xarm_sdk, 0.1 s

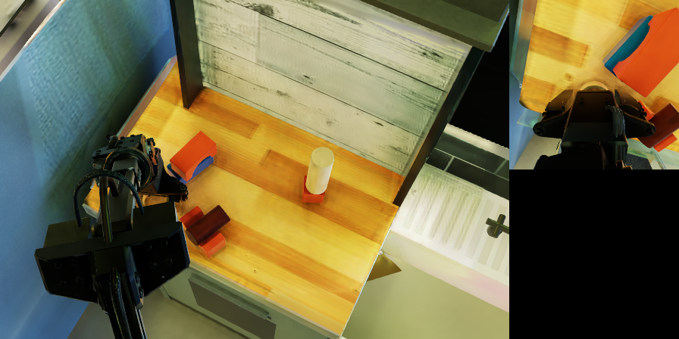R 285 233 14, 5 0 -100, 36 -93 2, 51. Camera 64 -42 843, 36 19 -91, 48 -88 0
arm.set_servo_cartesian([285.3, 233.1, 13.9, 179.0, -2.6, 21.4])
arm.set_gripper_position(827)

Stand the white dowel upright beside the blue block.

arm.set_servo_cartesian([285.4, 233.1, 24.0, 179.0, -2.5, 21.4])
arm.set_gripper_position(849)
